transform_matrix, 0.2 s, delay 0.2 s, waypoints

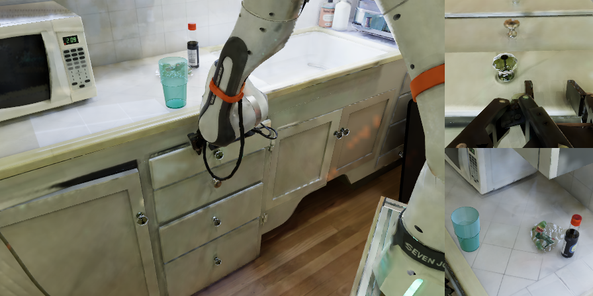R 599 -210 -109, 34 -17 -92, 46 89 0, 42. Camera 107 510 484, 42 -71 -56, -86 -51 0
matrix: -0.820 0.458 0.343 0.599 0.424 0.889 -0.175 -0.210 -0.385 0.002 -0.923 -0.109; gripper: 0.042

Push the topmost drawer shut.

matrix: -0.830 0.446 0.335 0.614 0.412 0.895 -0.171 -0.218 -0.376 -0.004 -0.927 -0.118
